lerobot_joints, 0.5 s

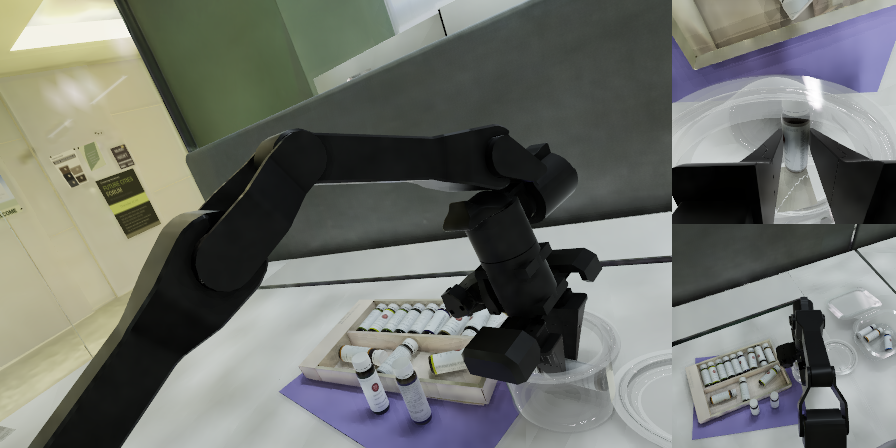R joints -24 151 129 -64 6 -97, 466 -229 30, 2 -13 -99, 95 -30 6, 21. Camera 74 -336 359, 75 61 -25, 51 -78 -37
{"j1.pos": -24.0, "j2.pos": 151.2, "j3.pos": 129.4, "j4.pos": -64.1, "j5.pos": 6.3, "j6.pos": -96.5, "grip.pos": 24}

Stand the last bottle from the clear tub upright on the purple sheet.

{"j1.pos": -22.0, "j2.pos": 150.4, "j3.pos": 131.2, "j4.pos": -56.8, "j5.pos": 6.3, "j6.pos": -96.6, "grip.pos": 19}
